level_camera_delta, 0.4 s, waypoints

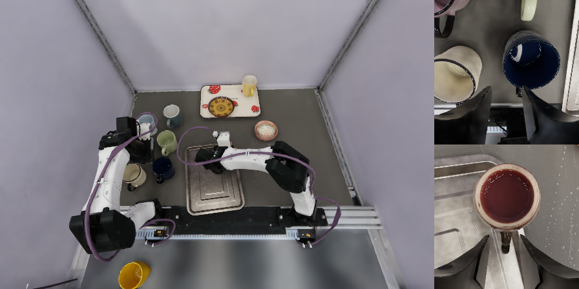R 30 809 373, 27 65 71, 96 -26 -13, 38. L -316 703 319, 0 94 35, 100 0 0, 39. Camera 852, -3 88 48, 100 4 0

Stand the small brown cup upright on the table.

R504488498500500500462 L500501500499500500501
